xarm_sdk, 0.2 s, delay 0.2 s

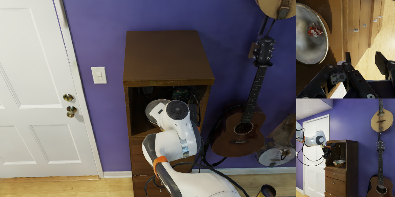R 468 -65 366, 44 3 -90, -90 -4 -44, 45. Camera -207 2 1199, 74 2 -68, 3 -100 0
arm.set_servo_cartesian([468.4, -64.9, 366.5, -153.9, 0.3, -87.1])
arm.set_gripper_position(439)

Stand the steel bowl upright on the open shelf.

finish()
